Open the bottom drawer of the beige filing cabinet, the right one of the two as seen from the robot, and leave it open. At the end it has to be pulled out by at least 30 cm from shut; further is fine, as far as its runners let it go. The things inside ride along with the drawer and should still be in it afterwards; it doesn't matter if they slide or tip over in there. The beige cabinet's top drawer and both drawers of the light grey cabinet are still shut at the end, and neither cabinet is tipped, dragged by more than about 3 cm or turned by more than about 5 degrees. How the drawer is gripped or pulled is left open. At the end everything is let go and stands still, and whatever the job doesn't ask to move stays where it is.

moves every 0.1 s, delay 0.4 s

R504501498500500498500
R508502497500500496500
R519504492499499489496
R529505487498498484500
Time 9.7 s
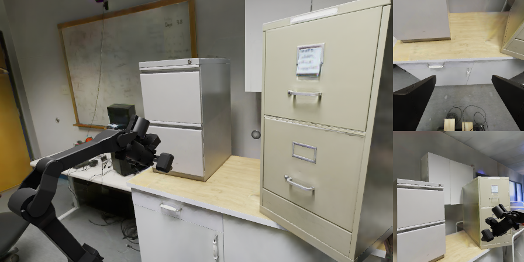C515 R465588446540564565585501447087

R542507481496499479492
R549509479495500475500
R556510477493501473492
R559510476491501473500
R560510477489502473491
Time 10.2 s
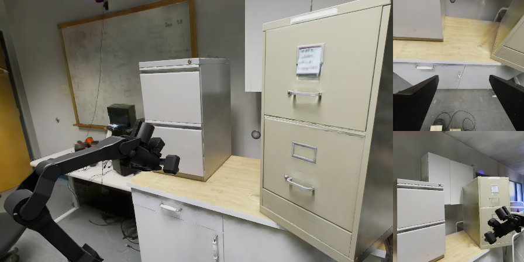C515 R474591442549558565585487448080

R561510478487504473500
R561509480486505474491
R562509480484506475500
R562508483482508475492
R563507484481509476500
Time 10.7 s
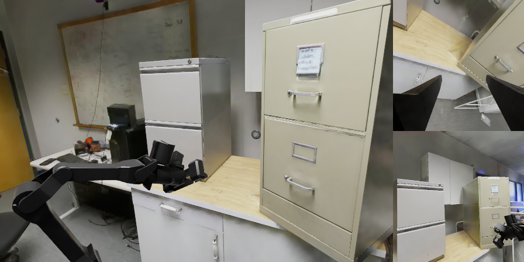C515 R503596431572540557568444453066

R562505488481510478492
R561504490481510480500
R554502495482510483493
R549500497484509485500
R539500500487507489495
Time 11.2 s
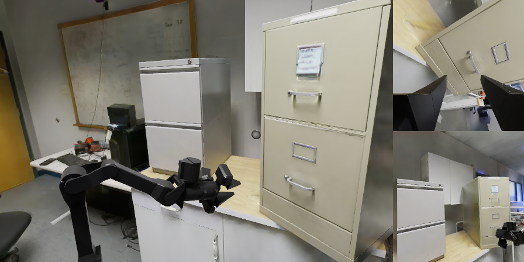C515 R535601422590519539532410470053

R531499502490506492500
R519498501494505495500
R511499501496503497500
R505499500
R501498501
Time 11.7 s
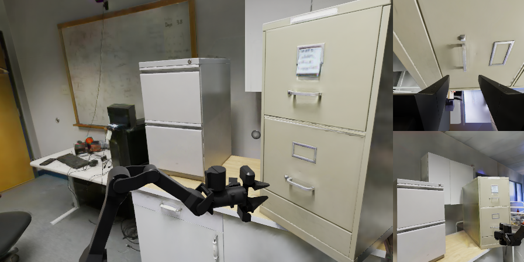C515 R559603420597504523505400495045

hold
hold
R507498501
R514498502
R525496503
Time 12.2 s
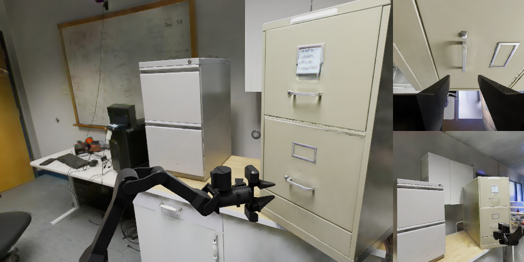C515 R563603421598502520502400500044

R532496505
R534495506500500499500
R533496505
R527497505
R522498504
R515499503
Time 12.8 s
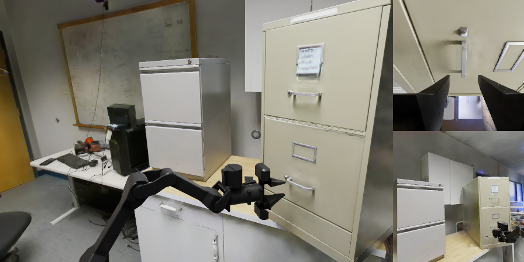C515 R574603423598501519502400500044

R511499501
R505500501500500499460
R502499499500501499460
R500499500500500500472
R500500501500500500492
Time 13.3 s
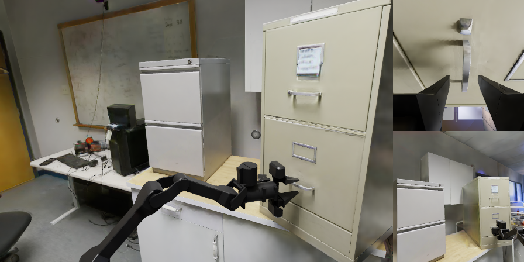C515 R585602425598501519501400500044

R500499500500500500493
R500500499500500500493
hold
hold
hold
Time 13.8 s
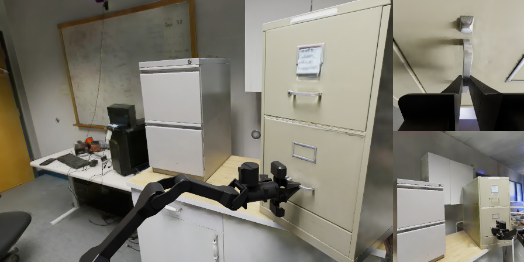C515 R586602425598501519501400500007

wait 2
R496500498
R493500496
R483501490
R474501485
R464503478
R458503475
R454502472
R453501471
R453502472
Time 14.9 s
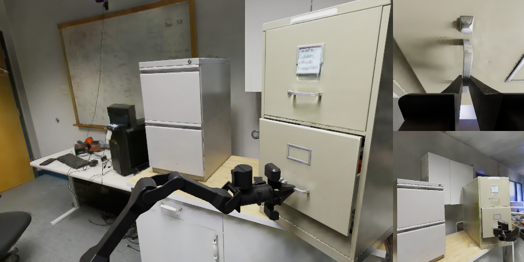C515 R578602420598501519501400500007

R453502471
R453502471
R452502472
R452501471
R452502471
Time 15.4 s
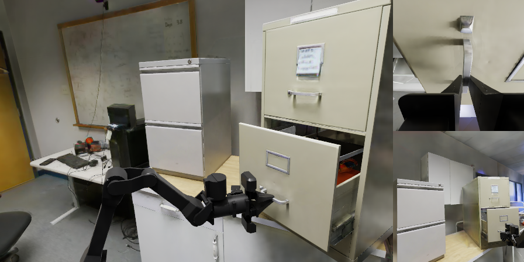C515 R556602406598500519500400500007

R455502473
R458501475
R466501479
R472501483
R482500489
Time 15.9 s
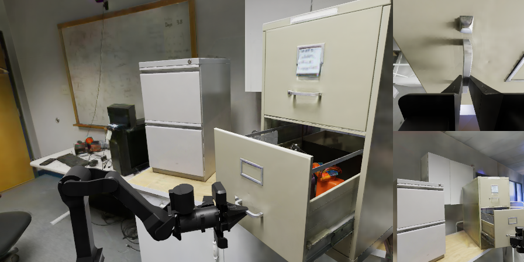C515 R532602391598500519500400500007

R488501494
R495499498
R498500499
hold
hold
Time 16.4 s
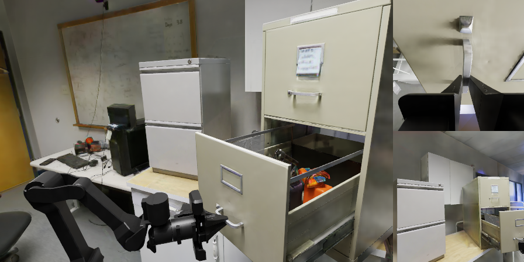C515 R518602382598500519500400499007

R500500501500500500537
R500500501500500500537
R499499500500500500530
R500500500500500500508
hold
hold
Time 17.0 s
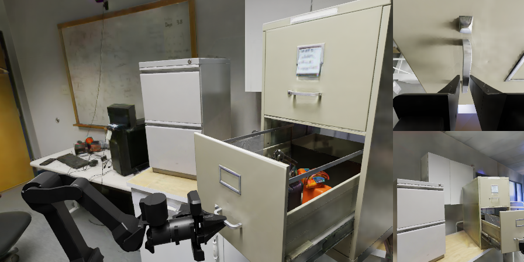C515 R517602382598500519500400499024

hold
hold
R492500499
R485500498
R478501495
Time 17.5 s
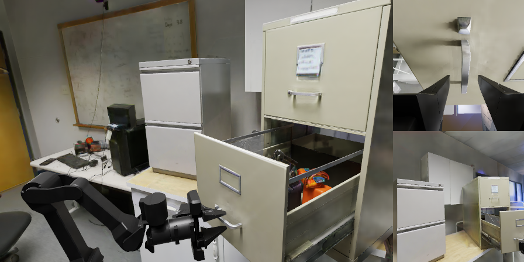C515 R517602382598499519500400499044

R474501494
R477501496
R483500497
R491500498
R497500499
hold
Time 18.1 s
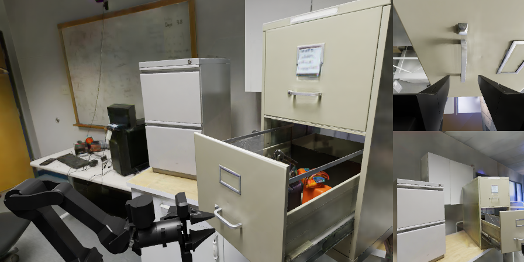C515 R508602380598500519500400499043

hold
hold
hold
hold
hold
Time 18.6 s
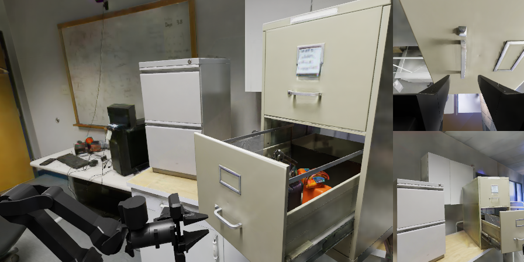C515 R505602379598500519500400499043

hold
hold
hold
hold
hold
